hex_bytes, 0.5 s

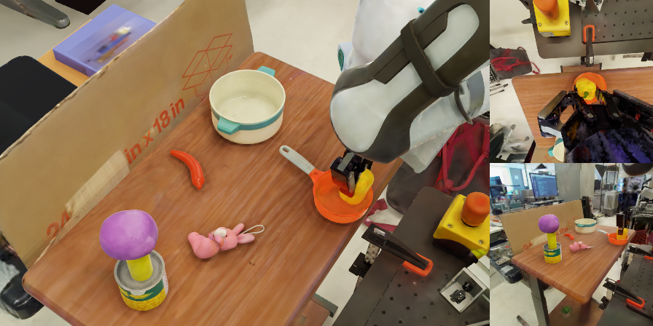R 163 691 535, 0 100 0, -61 0 -80, 42. Camera 743, 0 77 63, 100 0 0

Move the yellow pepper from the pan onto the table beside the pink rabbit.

70ECAD53C800800800FB0
